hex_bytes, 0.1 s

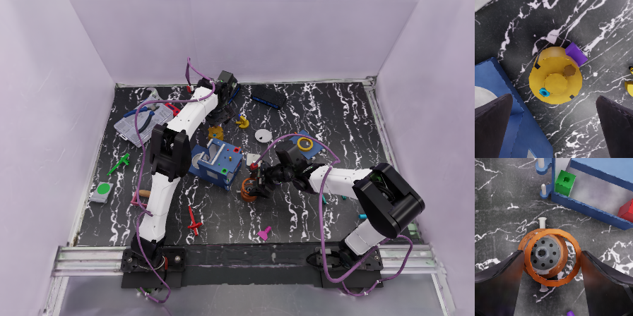R 35 897 414, -85 52 9, 8 -3 100, 59. L -97 883 643, -26 92 30, 76 1 65, 86. Camera 962, -1 87 50, 100 1 0

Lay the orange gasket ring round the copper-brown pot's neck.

805807803800800800C90800800800800800800015
